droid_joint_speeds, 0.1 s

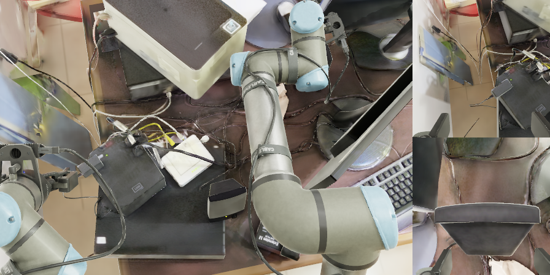R joints -88 -124 -74 -63 77 76, 754 -371 175, 16 -24 -96, -96 -26 -10, 88. L joints -45 -53 -109 -85 72 41, 370 261 444, 50 3 -87, 1 -100 -3, 87. Camera 82 -57 1462, 33 -1 -94, -4 -100 0

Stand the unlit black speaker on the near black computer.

[-0.02, -0.08, -0.05, 0.14, 0.00, -0.02, 0.00, 0.00, 0.00, 0.00, 0.00, 0.00, 0.00, 0.01]
